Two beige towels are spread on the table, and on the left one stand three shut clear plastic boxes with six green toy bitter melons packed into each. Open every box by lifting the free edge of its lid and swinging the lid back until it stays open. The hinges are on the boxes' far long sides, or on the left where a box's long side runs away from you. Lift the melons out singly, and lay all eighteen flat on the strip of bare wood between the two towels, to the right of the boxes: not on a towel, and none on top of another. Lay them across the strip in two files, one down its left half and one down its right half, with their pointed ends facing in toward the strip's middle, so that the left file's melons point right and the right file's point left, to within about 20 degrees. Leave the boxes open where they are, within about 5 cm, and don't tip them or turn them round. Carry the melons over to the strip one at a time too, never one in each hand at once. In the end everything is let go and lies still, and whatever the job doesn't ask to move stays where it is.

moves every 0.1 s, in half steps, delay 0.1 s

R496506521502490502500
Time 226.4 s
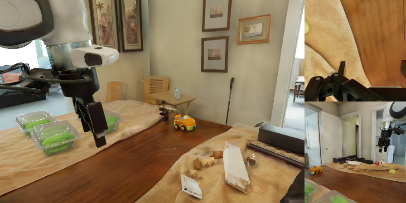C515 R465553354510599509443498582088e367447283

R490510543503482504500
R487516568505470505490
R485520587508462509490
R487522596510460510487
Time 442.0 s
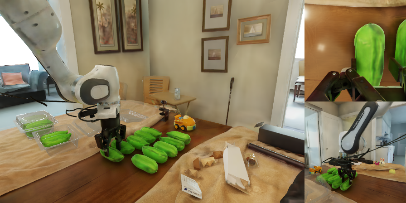C515 R458603426499600500563501578057e406462352

hold
hold
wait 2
R500478502
R500456502
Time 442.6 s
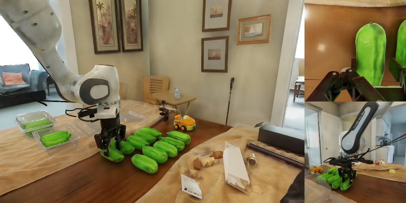C515 R458603425499600500563501578057e406462351

R487418505500492500500
R473388505500484502500
R453396507503468504500
R437414511505458505500
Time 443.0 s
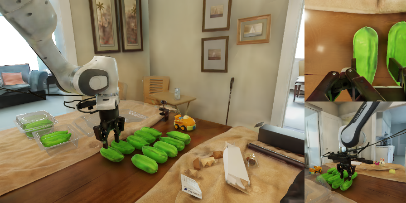C515 R456593428498600502560499580057e405458347

R424450509507452505500
R419476512507448505500
R417494514509448506505
R419498522511448506505
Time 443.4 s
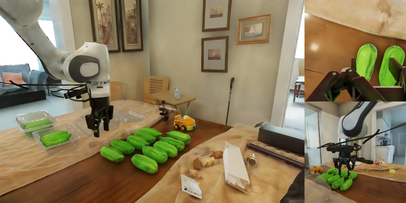C515 R445584431494600506539497592058e401453340

R423498525515450505505
R428496527517450505500
R428494527517450503500
R428494527519450502500
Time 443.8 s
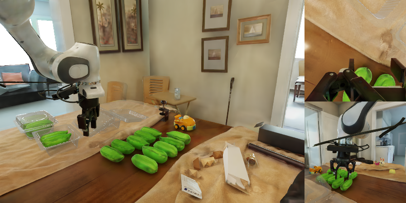C515 R433583434488599511514491599063e400452338

R426494527519450502500
R426494527521450502500
R428494527520450500500
R428494527520452500500
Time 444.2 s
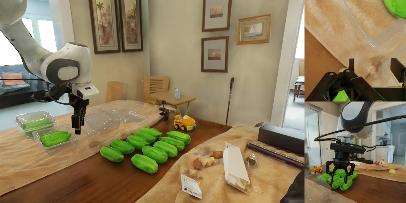C515 R421582439483597516488481598063e398451337

R428494527520452498506
R428494529522452498506
R430494528522454498505
R438494525520458498500
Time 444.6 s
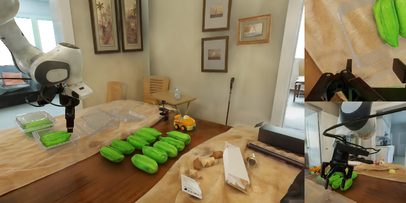C515 R409581443478595522464472589069e397451337

R451496520516466497500
R461496518514472497500
R467498517514478497500
R472498514512482498500
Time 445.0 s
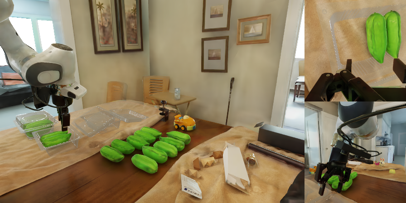C515 R400580445475593525448465578070e396451337

R476500513510484498500
R480500512508486498500
R482500512506488501500
R484500511506490501500
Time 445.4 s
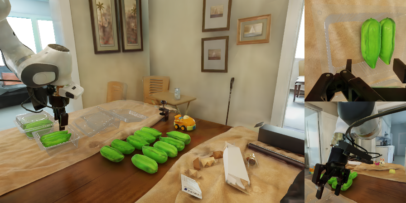C515 R397580447474593527441462572070e395451337

R482500514506490499500
R486500513506492499500
R490502510504496499500
R494502509
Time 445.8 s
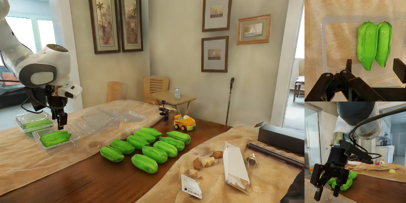C515 R394580447473592528438461568070e395451337

R497504507
R498502509
R498502509
R497504507
R499504506
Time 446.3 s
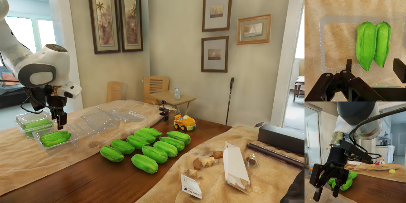C515 R394579448473592529438460567070e395451337

R501504504
R501506504
R501504504
R499504504
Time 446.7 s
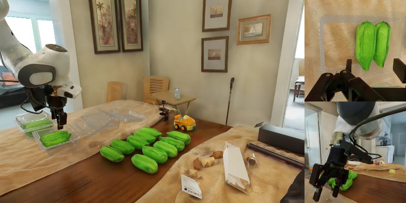C515 R394579448473592529438460567070e395451337

R499502504
R499500504
R501498504
R501498504
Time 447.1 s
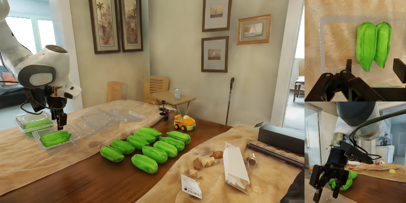C515 R394580448473592529438460567070e395451338

R501498504
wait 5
R493520505500504500500
R487538509500508500500
R481558516500510500495
R478572521500510500495
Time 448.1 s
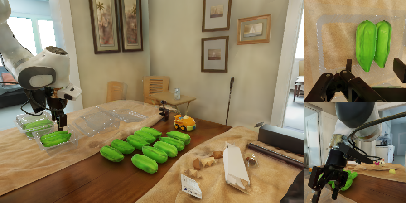C515 R393582449473592530439460568069e396452340

R476574525500508500500
R477572529500506500500
R479560529
R483550526
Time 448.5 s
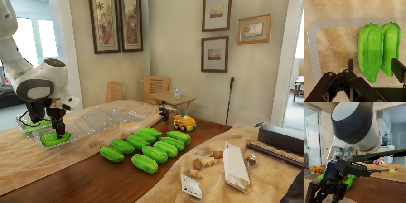C515 R390593451474592530442460571065e397457347

R483548526
R483550526
R485536519
R491524514
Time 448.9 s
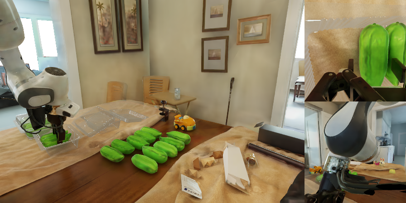C515 R388600454473592530442460571065e399461353

R494510509
R495500507
R495498503
R495498503
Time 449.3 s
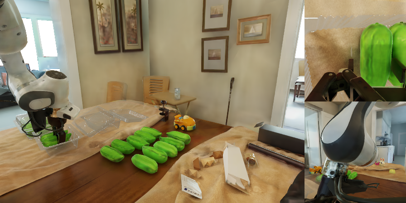C515 R388602455473592530443460571065e399463356

R496500501502500498460
R498500500502500498460
R500500498500500498460
R501502496500500500460
